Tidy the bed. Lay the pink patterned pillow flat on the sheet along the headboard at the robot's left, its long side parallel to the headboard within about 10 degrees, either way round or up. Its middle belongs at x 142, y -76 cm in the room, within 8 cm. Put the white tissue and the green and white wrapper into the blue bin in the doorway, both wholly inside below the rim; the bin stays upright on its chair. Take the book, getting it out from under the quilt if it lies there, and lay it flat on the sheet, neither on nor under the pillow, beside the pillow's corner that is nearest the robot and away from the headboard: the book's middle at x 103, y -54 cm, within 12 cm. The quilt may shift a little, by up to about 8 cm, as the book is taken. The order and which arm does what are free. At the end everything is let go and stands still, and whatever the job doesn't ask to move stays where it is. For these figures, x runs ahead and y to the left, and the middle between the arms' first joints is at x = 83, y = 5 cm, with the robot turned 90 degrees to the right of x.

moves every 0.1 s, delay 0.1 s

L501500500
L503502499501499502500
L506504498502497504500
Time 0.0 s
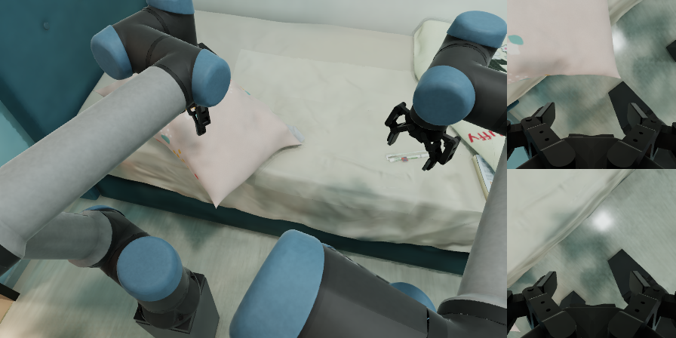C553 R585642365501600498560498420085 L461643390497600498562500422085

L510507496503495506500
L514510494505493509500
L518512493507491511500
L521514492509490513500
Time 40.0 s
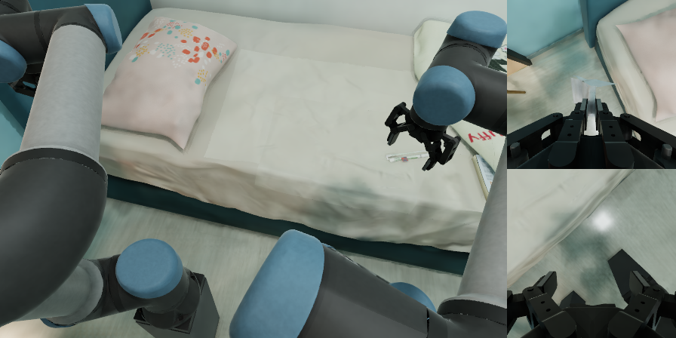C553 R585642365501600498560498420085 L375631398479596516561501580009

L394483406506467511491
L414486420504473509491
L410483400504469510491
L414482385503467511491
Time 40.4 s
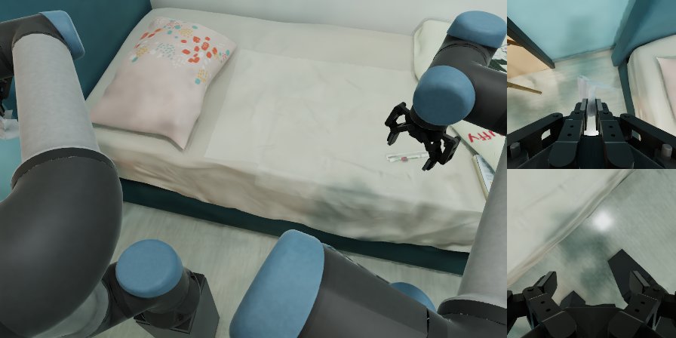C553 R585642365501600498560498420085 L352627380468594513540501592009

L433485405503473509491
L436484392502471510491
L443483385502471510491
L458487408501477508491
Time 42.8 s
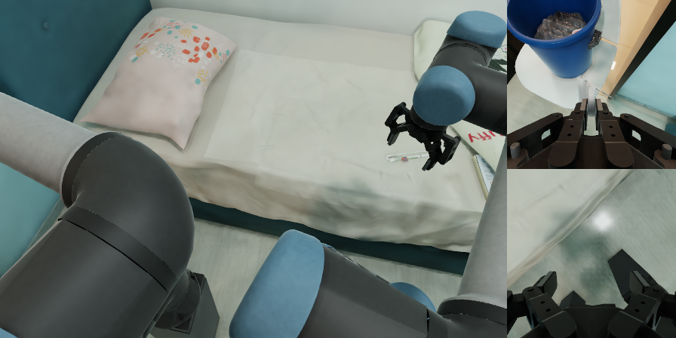C553 R585642365501600498560498420085 L321618312448585490481500598009

L498498501
L491495500
L480489499499500498491
L466484497499500496491
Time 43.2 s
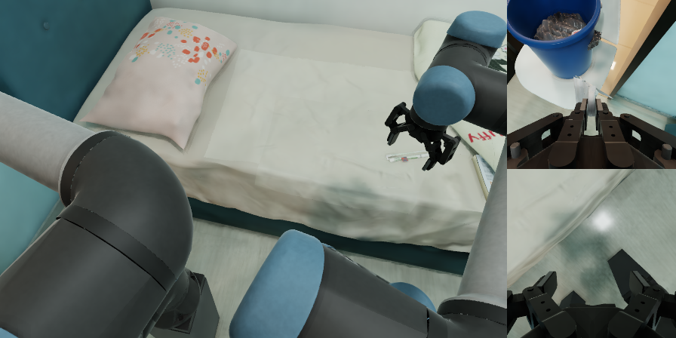C553 R585642365501600498560498420085 L320617312448585490481500598009

L452480494499499493491
L438477490499499491491
L425478485499499490491
L415481478499499489491
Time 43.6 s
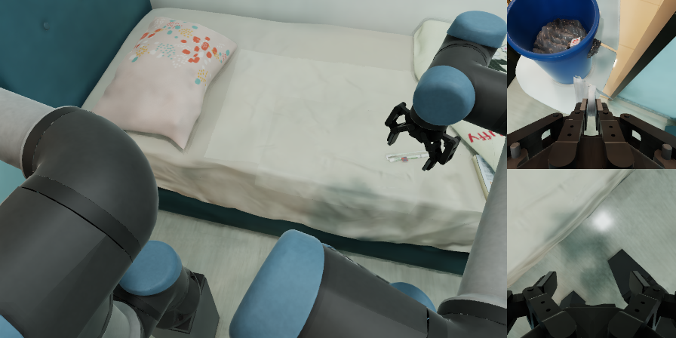C553 R585642365501600498560498420085 L310612311452587489480501598009

L407486470500500488491
L402493461501500488491
L400502452501500488491
L402510443502499488491
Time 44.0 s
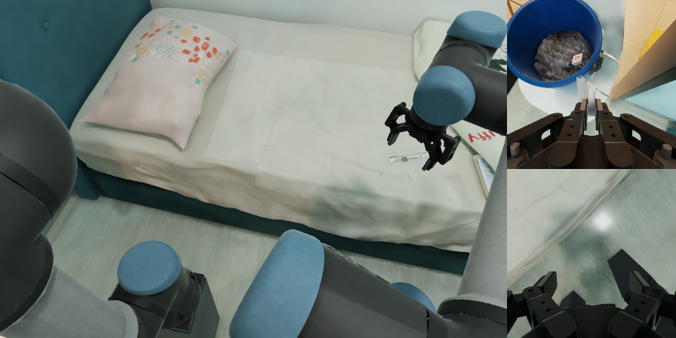C553 R585642365501600498560498420085 L288608305460591489480503598009

L407519437503499488491
L415526432503499489491
L425531431504499490491
L437534433504499491491
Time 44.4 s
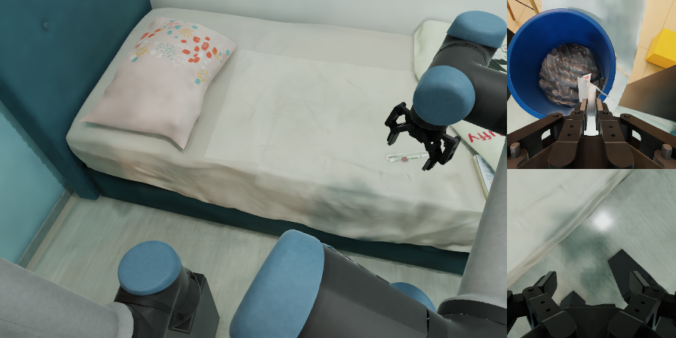C553 R585642365501600498560498420085 L265611291469594491480503598009

L449533438504499492491
L462530448503500494491
L474524460503500495491
L485517474502500497491
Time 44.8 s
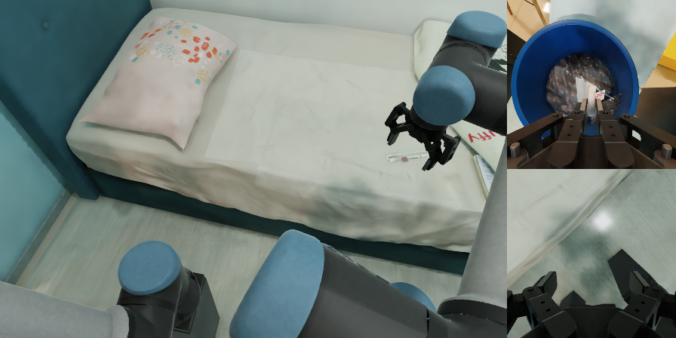C553 R585642365501600498560498420085 L251618276474596494480501598009

L492511484
L497507491
L499504495
L501503497
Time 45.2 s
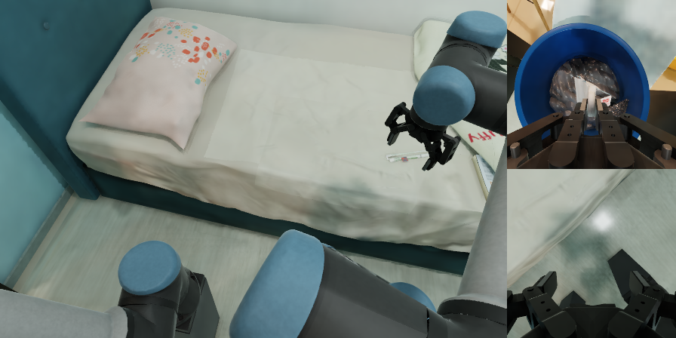C553 R585642365501600498560498420085 L248621272475597495480500598009

L501503498
L502502499
L501502499
hold
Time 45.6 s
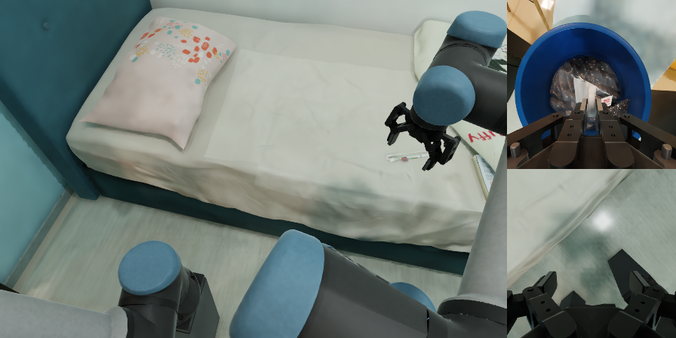C553 R585642365501600498560498420085 L248621271476597495480500598009

hold
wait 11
L489526499500500499491
L470585495500500497491
L457644491501500495491
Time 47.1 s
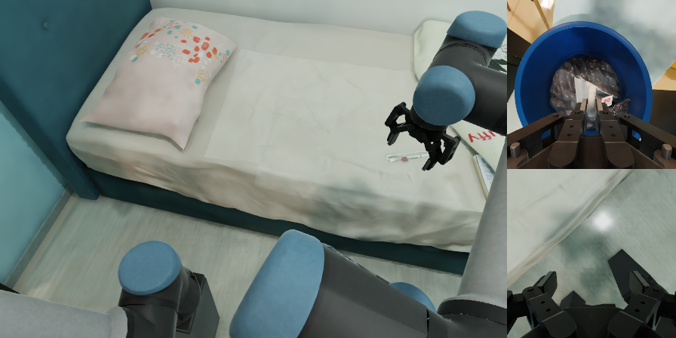C553 R585642365501600498560498420085 L247623271477597495480500598009

L462633491501500495491
L473604493501500496491
L481591494500500497491
L489561495
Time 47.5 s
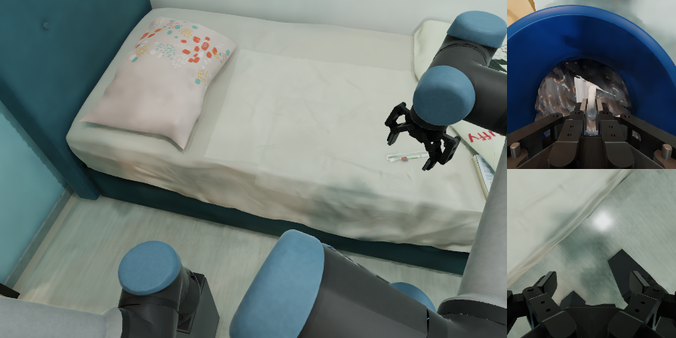C553 R585642365501600498560498420085 L238652269480598496480500598009

L493543497
L497526497
L499515498
L500507498
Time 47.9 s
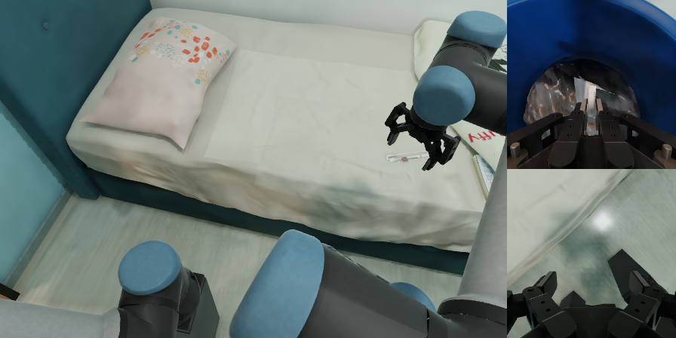C553 R585642365501600498560498420085 L236663269481598496480500598009

L501502499
L501498499
L501496500
L501495500
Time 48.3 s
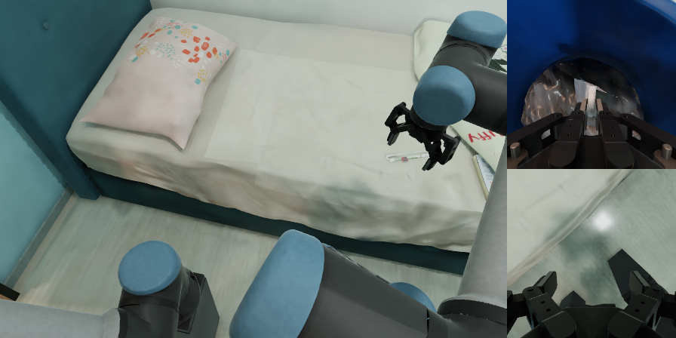C553 R585642365501600498560498420085 L236666268481598496480501598009

L501495500
L501495500
L500495500
L500495500
L500496501
L500498501
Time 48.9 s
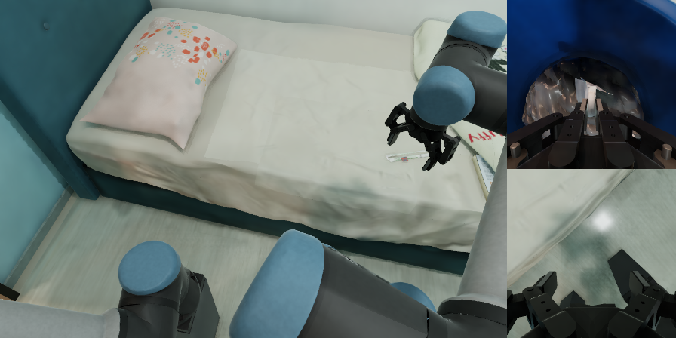C553 R585642365501600498560498420085 L236665268482598496480501598009

L500499501
hold
hold
hold
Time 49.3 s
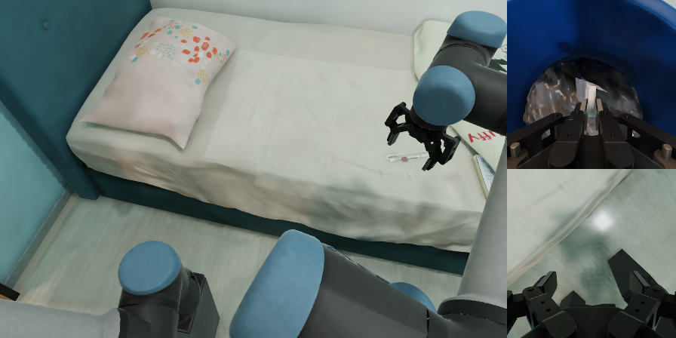C553 R585642365501600498560498420085 L236664268481598496480501598009

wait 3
L499501500501500500534
L499501500501500500534
L499501500500500500534
L499501500500500500534
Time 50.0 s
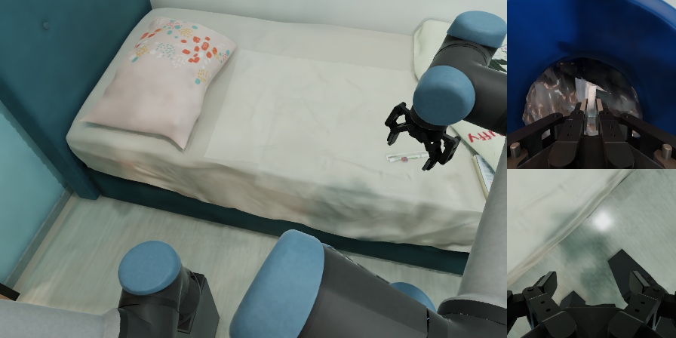C553 R585642365501600498560498420085 L236664268481598496480500598013

L500501499500500500526
L500501499500500500510
hold
hold
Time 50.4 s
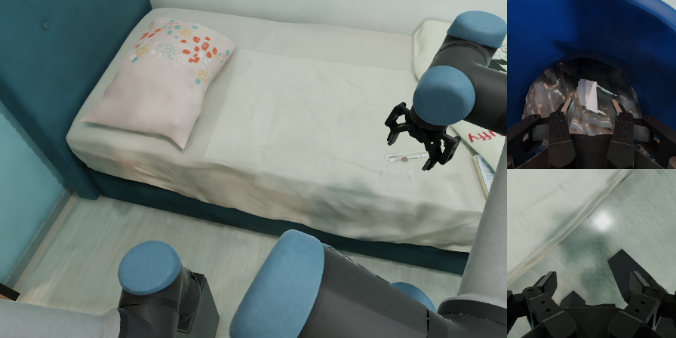C553 R585642365501600498560498420085 L236664269481598496480500598043

hold
hold
hold
hold
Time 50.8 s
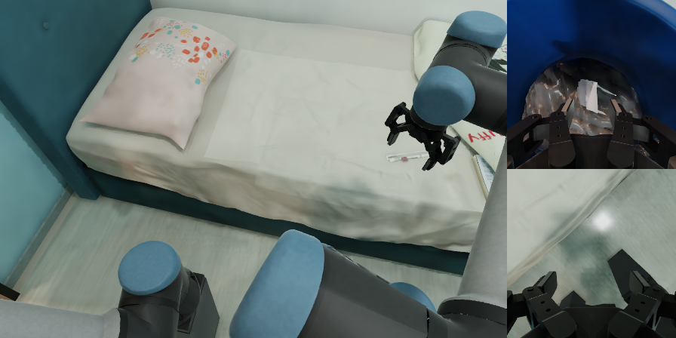C553 R585642365501600498560498420085 L236664268481598496480500598042

hold
L503494501
L506487501
L514468503500500501500
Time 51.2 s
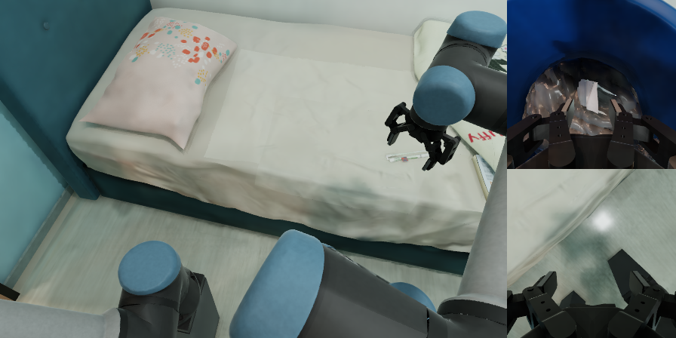C553 R585642365501600498560498420085 L236664268481598496480500598042

L521450505500500502500
L530435506499500503500
L536425508499500504500
L543423511499500505507
